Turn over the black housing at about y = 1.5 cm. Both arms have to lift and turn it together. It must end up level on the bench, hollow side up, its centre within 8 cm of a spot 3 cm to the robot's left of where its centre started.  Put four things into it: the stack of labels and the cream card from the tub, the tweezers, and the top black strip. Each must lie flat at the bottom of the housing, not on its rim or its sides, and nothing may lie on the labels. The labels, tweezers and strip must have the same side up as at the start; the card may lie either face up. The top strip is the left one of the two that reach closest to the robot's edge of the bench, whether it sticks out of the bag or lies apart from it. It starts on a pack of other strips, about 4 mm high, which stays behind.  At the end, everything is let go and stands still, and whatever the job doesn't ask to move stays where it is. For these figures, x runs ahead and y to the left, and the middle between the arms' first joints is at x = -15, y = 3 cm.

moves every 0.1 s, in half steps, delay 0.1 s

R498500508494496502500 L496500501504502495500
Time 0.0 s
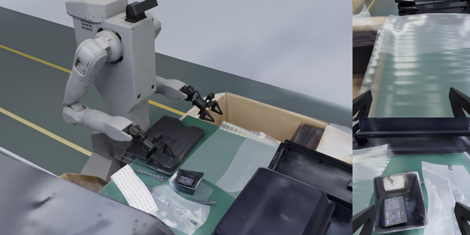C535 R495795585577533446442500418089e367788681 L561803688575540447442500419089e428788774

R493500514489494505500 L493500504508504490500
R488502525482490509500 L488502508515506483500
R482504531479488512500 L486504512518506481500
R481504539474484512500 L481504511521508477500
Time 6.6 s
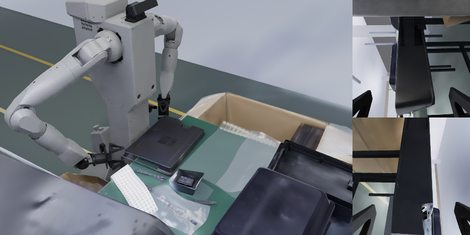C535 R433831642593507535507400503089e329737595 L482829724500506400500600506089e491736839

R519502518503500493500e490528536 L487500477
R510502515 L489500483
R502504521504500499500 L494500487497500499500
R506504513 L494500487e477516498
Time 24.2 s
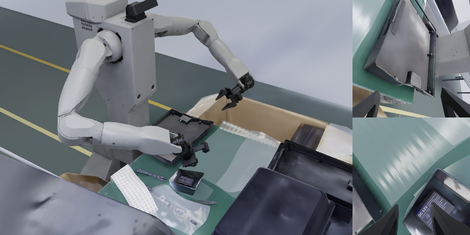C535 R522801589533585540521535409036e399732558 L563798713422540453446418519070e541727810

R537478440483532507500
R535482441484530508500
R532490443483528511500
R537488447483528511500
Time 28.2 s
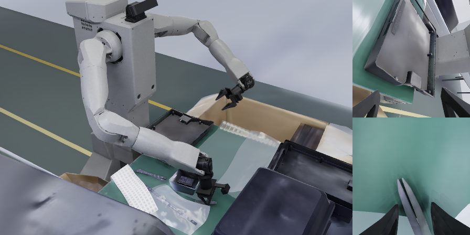C535 R540830555516599494463500407036e433732562 L563798713422540453446418519070e541727810

R497510502501500502495
R497504499500500500492
R495504496500500500492
R494504499499500503492
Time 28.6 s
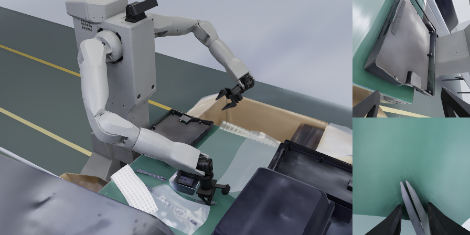C535 R541831556516599495463501407028e433733563 L563798713422540453446418519070e541727810

R494504499499500503492
R497504499500500500492
R497504499500500500492
R497504499500500500492
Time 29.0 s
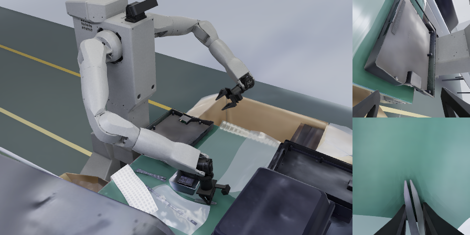C535 R541831556516599494462501407019e433733563 L563798713422540453446418519070e541727810

R496504501500500500495
R497504499500500500495
R498494501500500500506
R499488503
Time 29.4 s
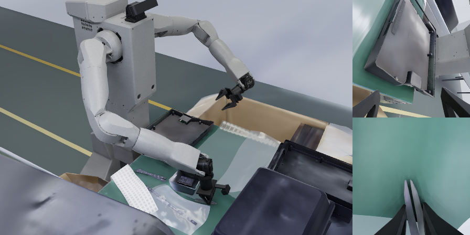C535 R541831556516599494462501407019e433733563 L563798713422540453446418519070e541727810

R506464494
R516442487
R521412484
R527386482
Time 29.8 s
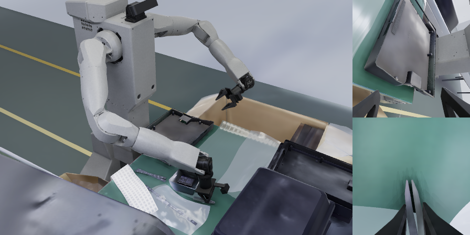C535 R539827556513599495463500407018e432732562 L563798713422540453446418519070e541727810

R514382496
R502390506
R497432507
R503470498
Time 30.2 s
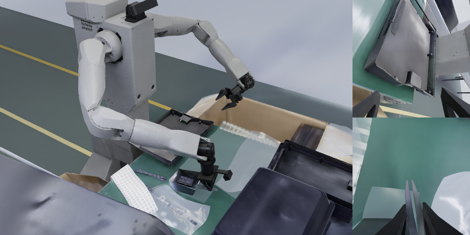C535 R541808556515599495462501407018e429724558 L563798713422540453446418519070e541727810

R503490493
R503494501
R504492499
R506490498
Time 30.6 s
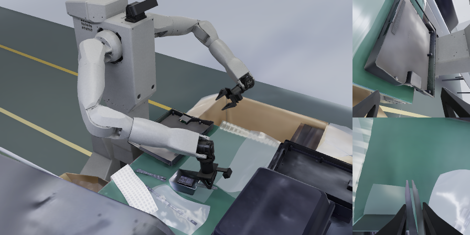C535 R540806556515599494462500407018e428723557 L563798713422540453446418519070e541727810

R504492499
R503496501
R503496498
R502496499
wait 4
R494500516499496496500
R487498531497490492500
R475498553497484485500
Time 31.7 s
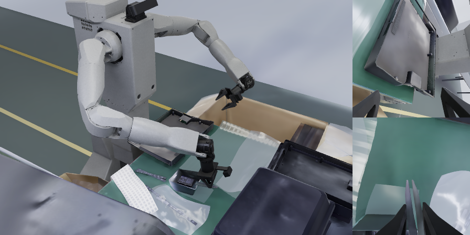C535 R541805558517598494464500407018e427722557 L563798713422540453446418519070e541727810

R462502559495482482500
R466508539498488489500
R466510539497486492500
R470504549497482488500
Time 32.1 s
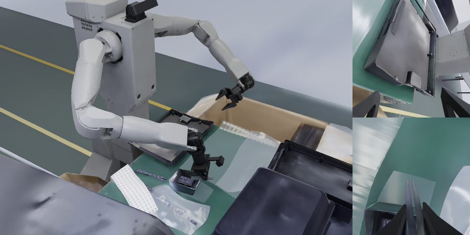C535 R536804567528596493475500403018e417722555 L563798713422540453446418519070e541727810

R470500566501480487500
R462508559500478493500
R461512557498472494500
R469508547499478496500
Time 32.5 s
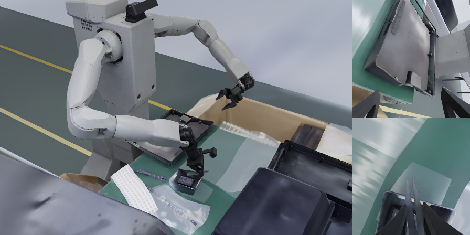C535 R531804579537593497491500400018e411722554 L563798713422540453446418519070e541727810

R470506552502476499500
R468506560500470500500
R476504543500478500500e482510502
R475502546500478500500e481512503
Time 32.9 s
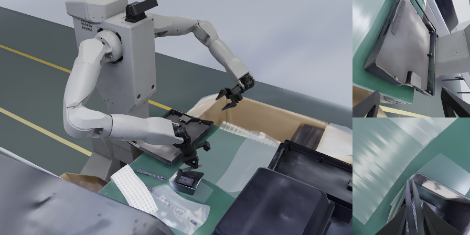C535 R525805590538592505510501401018e407722554 L563798713422540453446418519070e541727810

R470506552499472498500
R466514547502478503500
R470510549501476502500
R475502553501470497500
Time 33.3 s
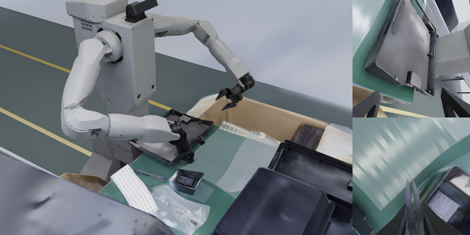C535 R520806599537592511527501404018e404723554 L563798713422540453446418519071e541727810

R480498542502478499500e488510503
R477500544502478499500e489516505
R469508554499470498500
R465514548502478503500
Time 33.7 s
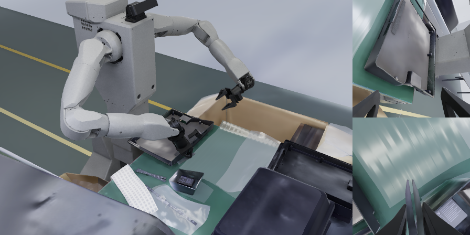C535 R517805608537591517545499411018e403723555 L563798713422540453446418519071e541727810

R474504551503478501500
R481496554499470496500e498514504
R482500541499476498500e494520506
R471510553501478502500
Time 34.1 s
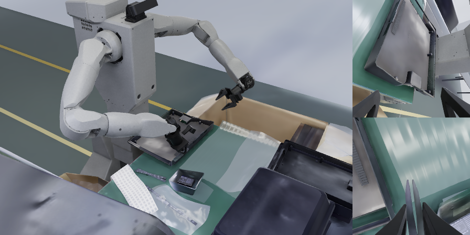C535 R512805617533591524561499421018e403723555 L563798713422540453446418519071e541727810

R460518563502472503500
R475506553503476501500
R482498553501476497500e503526508
R482502555498474497500e503532512
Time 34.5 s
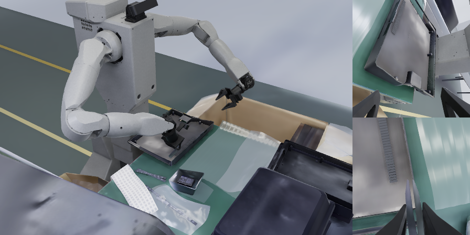C535 R505808628527592530573501432018e404726555 L563798713422540453446418519071e541727810

R466516561501476502500
R450526577504474507500
R465516567500474500500
R476508564499474498500e510538515
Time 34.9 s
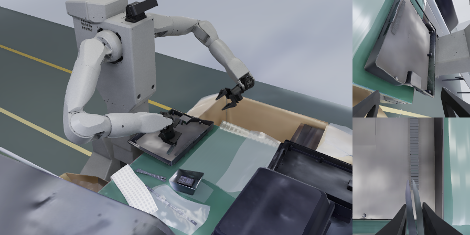C535 R499811638521592533584501446018e405730557 L563798713422540453446418519071e541727810

R475508567500474500500e509548521
R462520573501474502500e510548522
R446530584502474506500
R469516554502484503500
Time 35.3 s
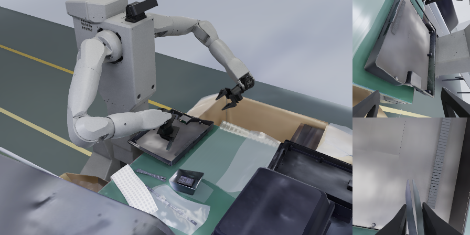C535 R494813650515592536592499462018e408736559 L563798713422540453446418519071e541727810

R482508548500484500500
R479510555499480498500e512542521
R467516565498476501500e510552529
R470514559502482503500
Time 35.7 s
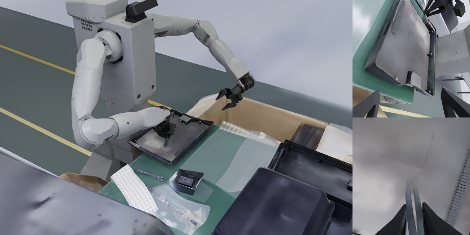C535 R490815659511593535597498474018e412740562 L563798713422540453446418519071e541727810

R462522559503484505500
R472520552500484500500e508540526
R478518550499482498500e503546529
R473518549504488502500
